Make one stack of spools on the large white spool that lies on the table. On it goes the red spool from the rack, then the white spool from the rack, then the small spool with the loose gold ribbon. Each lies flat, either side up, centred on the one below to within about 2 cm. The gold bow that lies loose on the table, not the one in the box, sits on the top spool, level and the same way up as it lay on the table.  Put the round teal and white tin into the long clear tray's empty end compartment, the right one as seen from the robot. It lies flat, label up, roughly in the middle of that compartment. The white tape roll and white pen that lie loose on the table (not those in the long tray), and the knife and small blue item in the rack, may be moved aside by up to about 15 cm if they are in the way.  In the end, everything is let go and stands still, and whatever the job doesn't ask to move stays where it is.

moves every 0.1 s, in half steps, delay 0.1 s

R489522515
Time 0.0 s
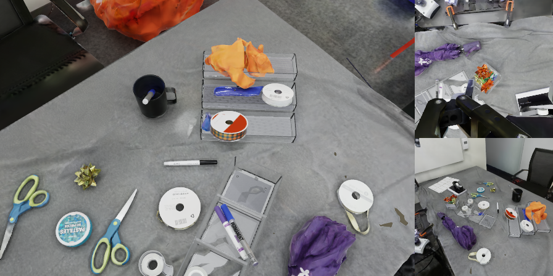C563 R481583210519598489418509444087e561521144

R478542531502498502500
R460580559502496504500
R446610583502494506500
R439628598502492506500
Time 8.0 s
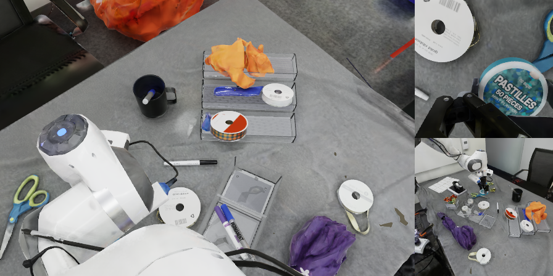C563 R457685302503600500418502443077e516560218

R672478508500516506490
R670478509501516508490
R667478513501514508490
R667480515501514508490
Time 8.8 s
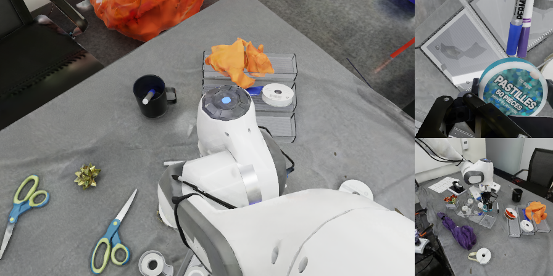C563 R511684312503600498408502460077e535550220

R582484508504502506490
R554484504504500506490
R524486498504498506490
R506486494504496506490
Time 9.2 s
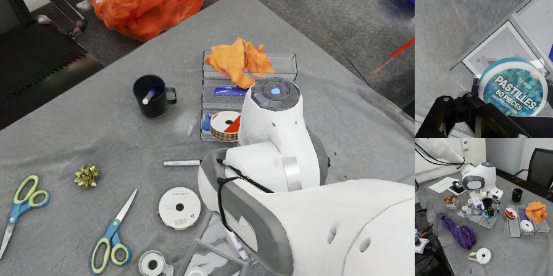C563 R525683314503600498407502463077e541549220

R499486492504496506490
R497486492504496506490
R497486492504496506490
R497486492504496506490
R498486494504498506490
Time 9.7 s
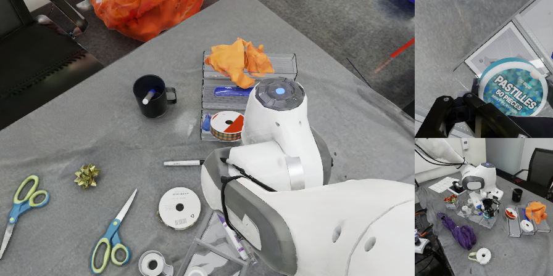C563 R526683314502600498407501463077e541549220

R498490494
R500494496
hold
hold
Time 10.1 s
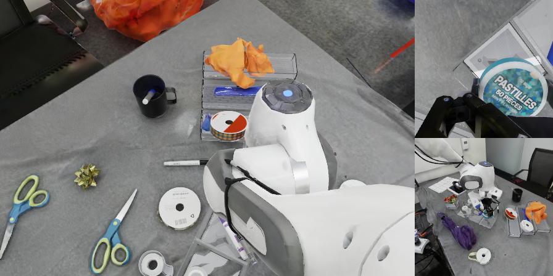C563 R526681313500600500408500462077e542547219

R498504502
R498504504
R498504504
R500502504
R500502504
R500502504
R500502504
R500502504
R500502504
R500502504
R500502504
R500502504
R500502504
R500502504
R498522504
R498542502
R498564502
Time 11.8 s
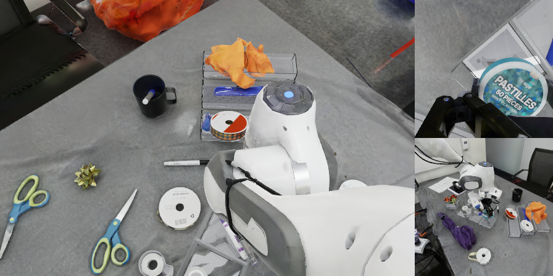C563 R526682313499600500408499462077e542547219

R498578502
R496578504
R496574506
R495554508
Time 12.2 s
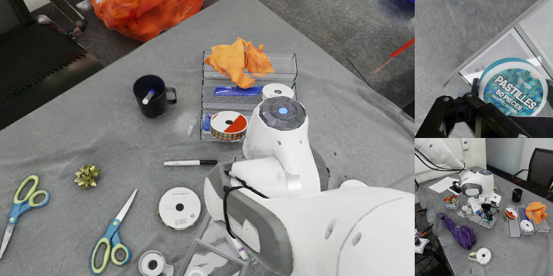C563 R526693312499600499408499462077e541552223

R495538508
R495522508
R498512506
R498506504
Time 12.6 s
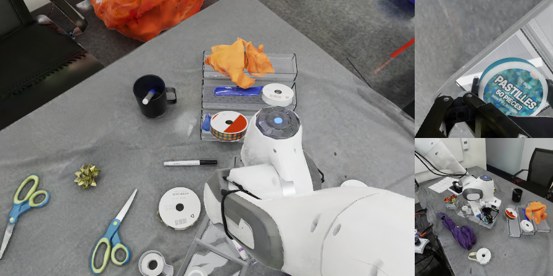C563 R526699313499600499408499462077e541557226

R498502502
hold
hold
R498500502500500500514
R498500502500500500510
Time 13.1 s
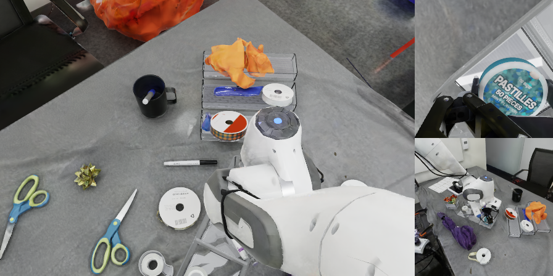C563 R526699313499600499408499462077e541557226

R498478500500500500510
R498456500500500500510
R498426496
R501402490
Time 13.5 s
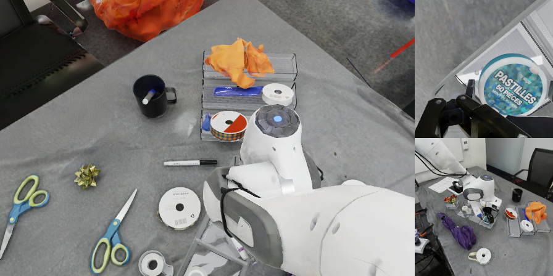C563 R525698315499600501408499462087e541556225

R501376484
R504360476
R493386512500516498500
R481420547504532498500
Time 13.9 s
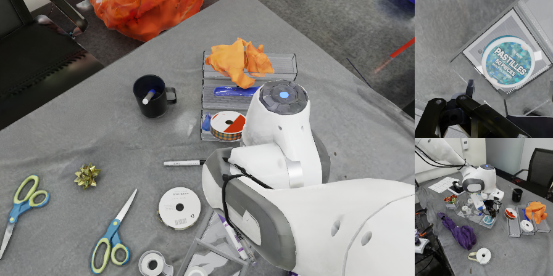C563 R524682318499600503407500462087e541550221

R468470592508550499500
R457506627512562501500
R457530637510558501500
R461540636508550499500
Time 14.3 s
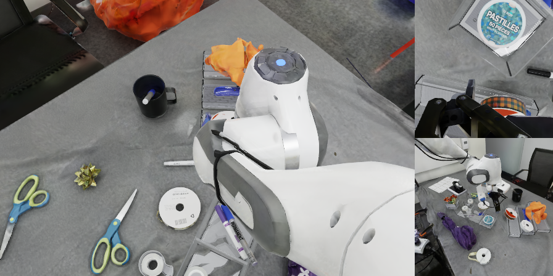C563 R520674331497599510401499485087e540552222

R471538610504536498500
R478528587502526496500
R486516555500516496500
R494506530498510496500
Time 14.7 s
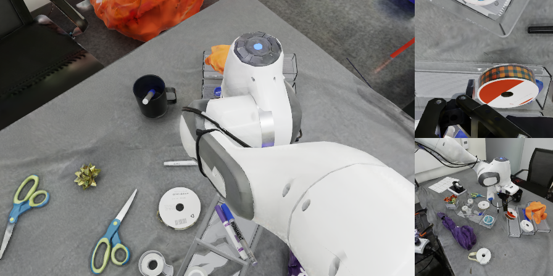C563 R515679346498599515400498503087e536565230

R497500514496506496500
R500496504496504496500
R500496498496502496500
R502498496496502496500
